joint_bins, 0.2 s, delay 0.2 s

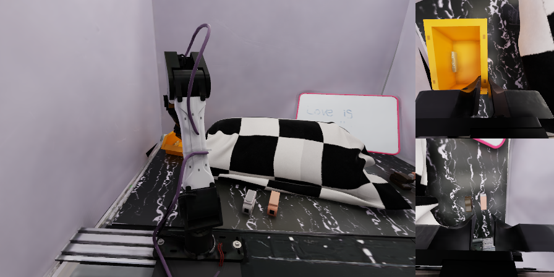R joints -22 77 64 -47 -4 -18, 287 -422 157, 49 -14 -86, -7 -99 12, 38. L joints 17 116 84 -22 23 28, 482 405 70, 65 -20 -74, -30 -95 0, 14. Camera -330 279 406, 93 5 -37, 5 -100 1

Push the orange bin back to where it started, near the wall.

128 128 128 128 128 128 112 128 135 139 120 133 135 0
